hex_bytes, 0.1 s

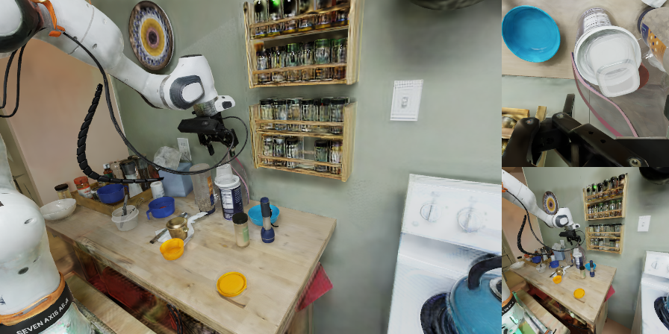R -125 285 879, 13 97 23, -88 0 48, 87. Camera 540, -3 36 93, 100 8 0

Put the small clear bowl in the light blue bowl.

80680D83F7CA80273E000
